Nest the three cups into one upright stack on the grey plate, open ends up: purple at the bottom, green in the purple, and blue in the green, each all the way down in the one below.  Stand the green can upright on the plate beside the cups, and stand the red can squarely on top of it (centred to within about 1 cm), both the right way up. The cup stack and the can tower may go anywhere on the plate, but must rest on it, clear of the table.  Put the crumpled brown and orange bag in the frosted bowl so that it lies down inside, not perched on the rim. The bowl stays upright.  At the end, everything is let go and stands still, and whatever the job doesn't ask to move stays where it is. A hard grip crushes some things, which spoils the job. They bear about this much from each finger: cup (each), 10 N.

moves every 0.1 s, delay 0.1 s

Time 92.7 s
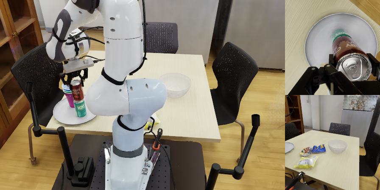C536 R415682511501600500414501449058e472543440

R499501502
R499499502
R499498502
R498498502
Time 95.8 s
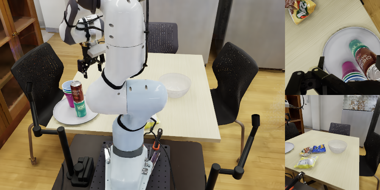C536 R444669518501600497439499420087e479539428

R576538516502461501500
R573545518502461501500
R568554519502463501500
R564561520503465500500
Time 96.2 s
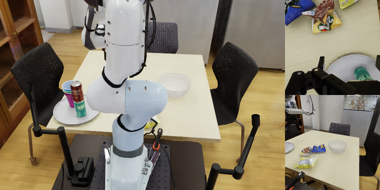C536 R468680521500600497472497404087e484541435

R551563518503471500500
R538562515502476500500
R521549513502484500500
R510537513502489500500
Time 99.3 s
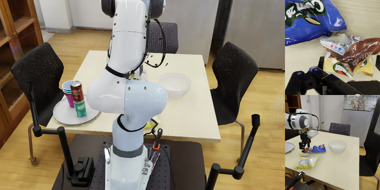C536 R482722527501600499503499400087e490562467

R499511495
R499505496
R499501497
R499499498501502501460
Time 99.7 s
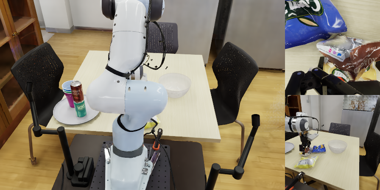C536 R482725526501600499503499400087e490564469

R499499498501502501460
R499499497501502501460
R499499496500502500460
R500499496500502500460
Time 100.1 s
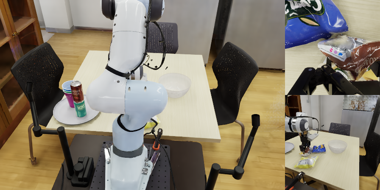C536 R481725526501600500502500400055e490564469

R500499497500501500460
R500498497500500500460
R500498497500500500460
R500498498500500500460
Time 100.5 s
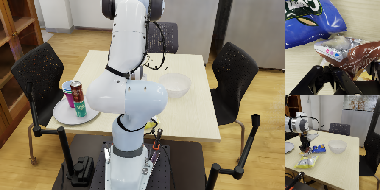C536 R481725526501600500502500400047e490564469

R501498498
R501498498
R501498498
R501498499
hold
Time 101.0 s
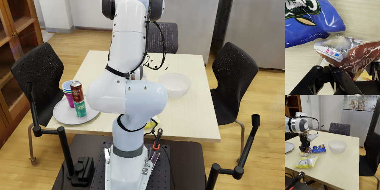C536 R481725525501600500501500400047e490564469

hold
R501498501
R500498502
R500499502
R500499501
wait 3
R500494497
R500489494
R501473493499502500490
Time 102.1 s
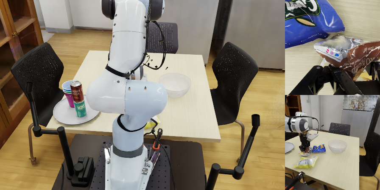C536 R481724525501600500501500400047e490562467

R502458493499505500490
R513442505499511500490
R523431516499517500490
R540432525499524501490
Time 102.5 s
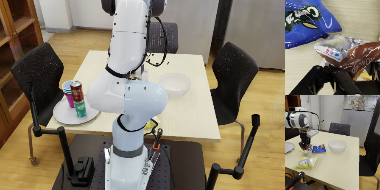C536 R485711527501600501493501400047e491556460

R551439529499529501490
R559452534498532502490
R563464538498534502490
R565475542498536503490
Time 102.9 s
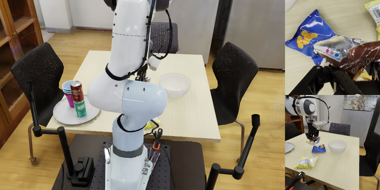C536 R504693535503600501464502407047e495549451

R566482545498537503490
R566489548498536503490
R566496551498534503490
R564505553499531504490
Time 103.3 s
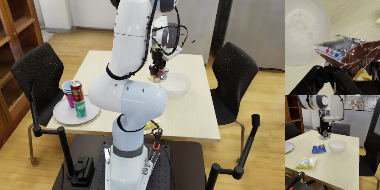C536 R527684545504600501433503426047e500551453

R562512553499527504490
R550524547498521504490
R539534541498516504490
R520537532498510504490
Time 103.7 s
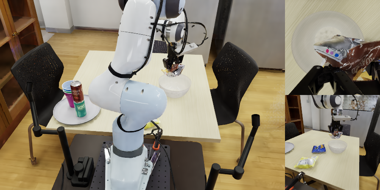C536 R547685554503600501417503445047e506558460

R506536524499506504490
R497527517499503504490
R493518514499501503490
R493511512500501503490
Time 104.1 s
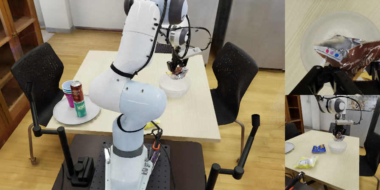C536 R550692557503600500414502448047e509565465

R492508511500501503490
R492508510500501503490
R491509509499500503490
R492509507
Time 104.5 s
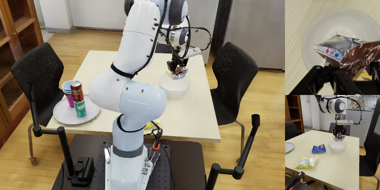C536 R550692559502600500414502449047e509566466

R494508506
R497505504
R500502501
hold
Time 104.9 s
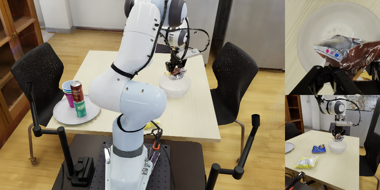C536 R548695561500600499414500449047e509568468

R501497498
R501497498
R501498497
R501498497
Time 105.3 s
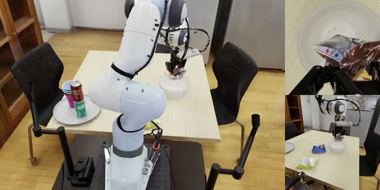C536 R548695561500600499414500448047e509568468

R501498497
R500498497
R499498498
R499498498
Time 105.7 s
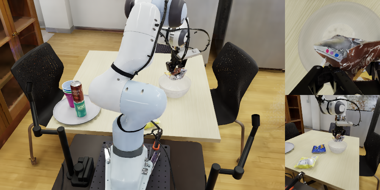C536 R549694561500600499414500448047e509568468

R499498498
R499498498
R499498498
R499499498
R499500498
R499500498
hold
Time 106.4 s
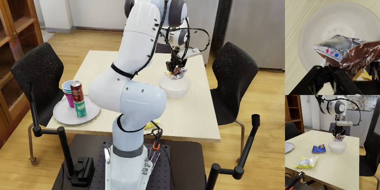C536 R549694560500600499414500448047e509568468

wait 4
R501504504
R503508507
R504519508
R504530510
R505543510
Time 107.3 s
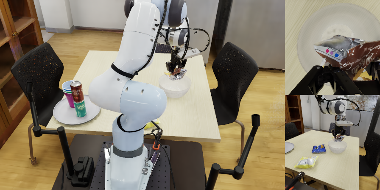C536 R548695559500600498414499448047e509569468

R506553513
R506555514
R506554514
R506547514
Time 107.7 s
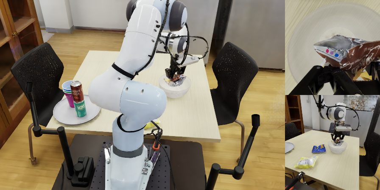C536 R548708559500600497414498448047e511575472

R505541514
R505533514
R505528513
R503522510
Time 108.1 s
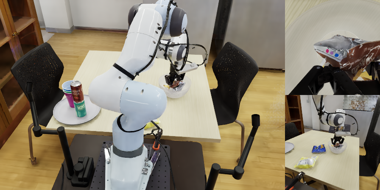C536 R548717559500600497414498448047e512580475

R502518507
R502514507
R502511507
R502510508503501500523
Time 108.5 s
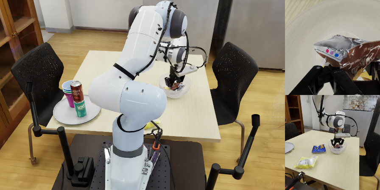C536 R548719558500600497414499448047e512582475

R502510508503501500523
R501510507502500500523
R501510506502500500517
R500509506502500500508
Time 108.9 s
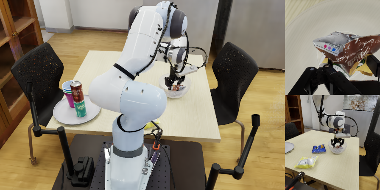C536 R549720559500600498414499449070e512582476

R501506505
R501503505
R502500504
R501499503
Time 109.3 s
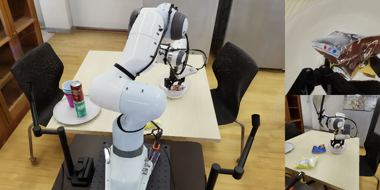C536 R549722560500600500414500449070e513584476

R501499502
hold
hold
R500500498
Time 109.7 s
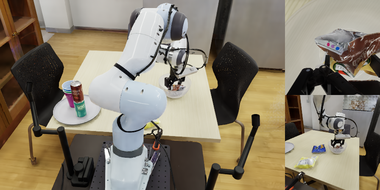C536 R549722560500600500414500449070e513584476

R500500498
R500500498
R500499498
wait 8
R499493496
R498487493
R497468492
R497451490
R498430494499500500517
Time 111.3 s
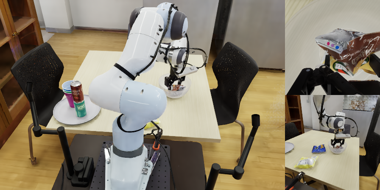C536 R549718561500600500414500449070e512581474

R499415497499500500517
R499415496499500500515
R497422493500500500506
R496443491
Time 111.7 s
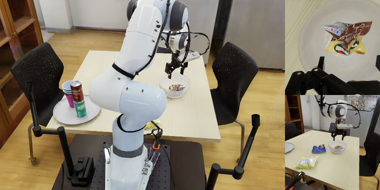C536 R550694563500600500414500448086e510571469

R496463489
R496483489
R496495490
R497500491
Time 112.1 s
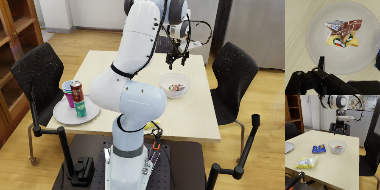C536 R550684562500600500414500448086e509565465

R497501493
R497499494
R498499495
R498498496
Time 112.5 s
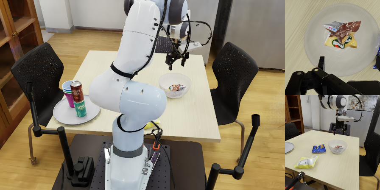C536 R549685561500600499414499448086e509564465

R498497497
R499498499
hold
hold
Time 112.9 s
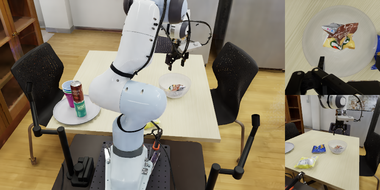C536 R549684560500600499415499448086e508563464

R500501502
R500501502
R500501502
hold
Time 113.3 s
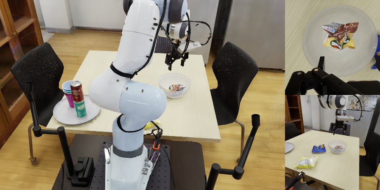C536 R549684560500600500415500448086e508563464

hold
hold
hold
hold
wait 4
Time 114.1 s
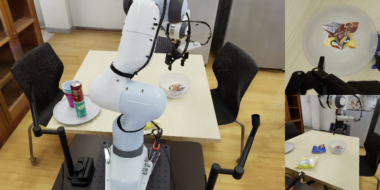C536 R549684560500600500414500448086e508563464

hold
hold
hold
hold
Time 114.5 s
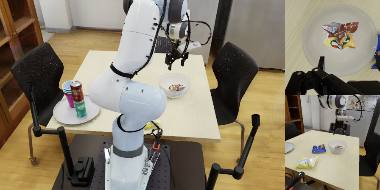C536 R549684560500600500414500448086e508563464

hold
hold
hold
hold
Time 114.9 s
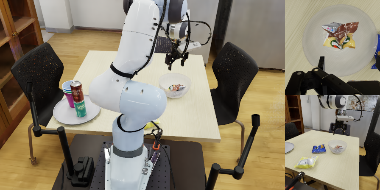C536 R549684560500600500414500448086e508563464

hold
hold
hold
hold
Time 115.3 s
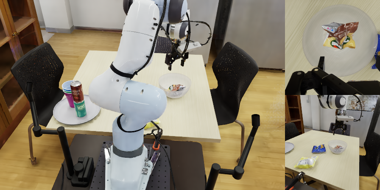C536 R549684560500600500414500448086e508563464

done
